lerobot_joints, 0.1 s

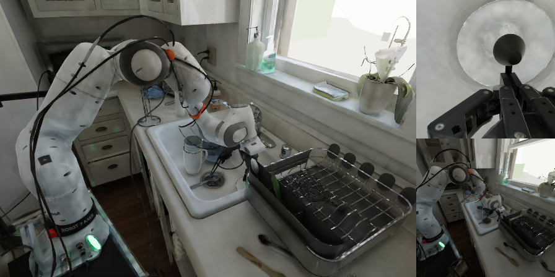R joints -4 40 -13 -109 -11 157 64, 630 -215 -87, 10 -25 -96, 92 39 -1, 7. Camera -14 -593 589, 58 60 -55, 72 -70 0
{"j1.pos": -4.3, "j2.pos": 39.8, "j3.pos": -12.9, "j4.pos": -109.1, "j5.pos": -11.4, "j6.pos": 157.3, "j7.pos": 64.3, "grip.pos": 8}

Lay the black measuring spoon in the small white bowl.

{"j1.pos": -4.6, "j2.pos": 44.0, "j3.pos": -12.7, "j4.pos": -106.6, "j5.pos": -10.9, "j6.pos": 159.1, "j7.pos": 64.5, "grip.pos": 0}
